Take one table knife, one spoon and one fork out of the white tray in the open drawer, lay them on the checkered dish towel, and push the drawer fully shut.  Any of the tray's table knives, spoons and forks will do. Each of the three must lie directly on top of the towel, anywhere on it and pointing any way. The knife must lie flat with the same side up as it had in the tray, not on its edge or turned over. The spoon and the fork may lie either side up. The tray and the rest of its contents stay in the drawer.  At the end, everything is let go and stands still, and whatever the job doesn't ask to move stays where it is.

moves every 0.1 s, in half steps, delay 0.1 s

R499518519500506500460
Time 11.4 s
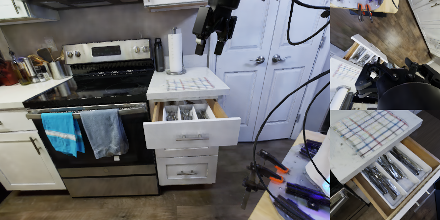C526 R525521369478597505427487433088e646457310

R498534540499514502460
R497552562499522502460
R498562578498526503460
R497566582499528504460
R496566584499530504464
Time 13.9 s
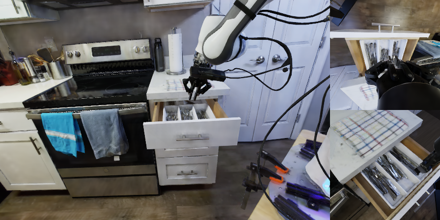C526 R523578431478596519403478502018e604450352

R486576577499512502500
R488572571499508502500
R490564562
R491552553
R490538545
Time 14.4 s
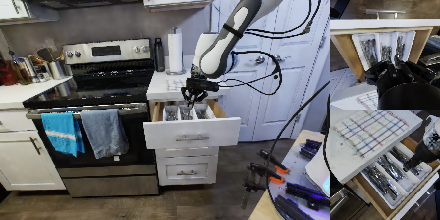C526 R523592441479596519403477508018e597455368

R490530537
R492522531
R494518528
R496516526
R494514525
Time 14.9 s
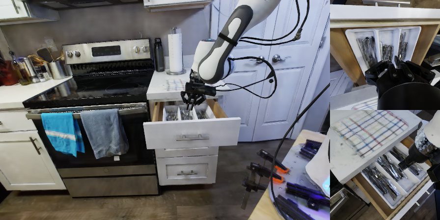C526 R522597445479596519403477508018e595459374

R494514525
R495516524
R495512521
R495506516
R494502515
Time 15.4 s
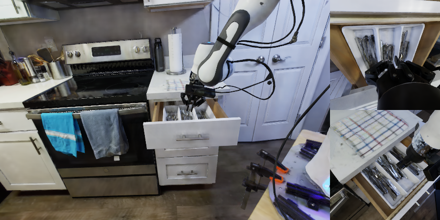C526 R522600448479596519403477509018e594461377

R495498514
R496496512
R496498512
R496498509
R496500505
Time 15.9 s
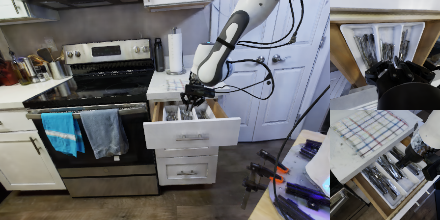C526 R522600449479596519403477509018e593461377

hold
hold
hold
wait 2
R501514516
R499530532
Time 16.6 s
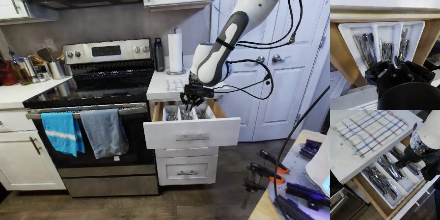C526 R522600449479596520403477509018e593462378

R499548546
R497558552
R493560550
R492546539
R494540528
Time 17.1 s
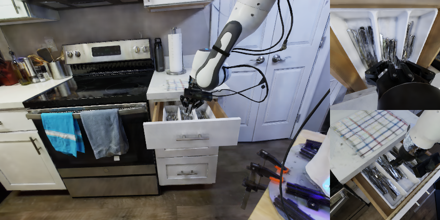C526 R522608456479596520403477511018e590467384

R497534520
R499530514
R501522513
R500518510
R500516507
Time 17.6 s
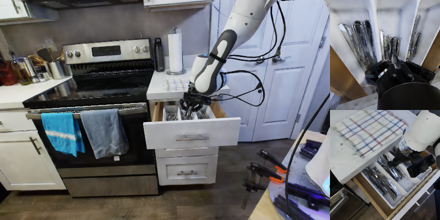C526 R522614459479596519403477511018e588472389

R500516507
R501514506
R501514506
R501512506
R501510506
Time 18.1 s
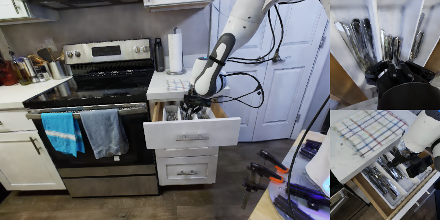C526 R522617460479596519403477511018e587474391

R499508504
R499504504
hold
hold
hold
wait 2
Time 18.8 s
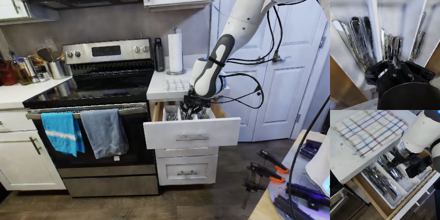C526 R522618460479596520403477511018e587474391

hold
hold
hold
hold
hold
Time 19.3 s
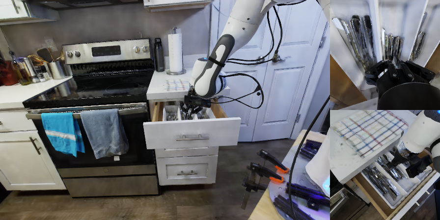C526 R522618460479596520403477508018e587475391

hold
R501502498500502500482
R501502498500502500482
R501504498500502500486
R501502496500502500491
R501502496500500500491
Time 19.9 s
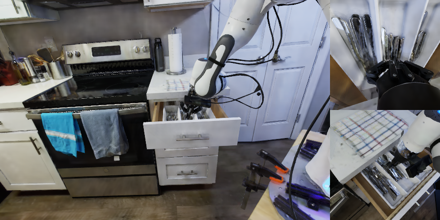C526 R522618461479596520403477509010e587475391

R501502496500500500491
R501502496
R501502496
R501502496
R501502496
R500480493
R499458487
R500432483
R501408478
R504412478
R509426477
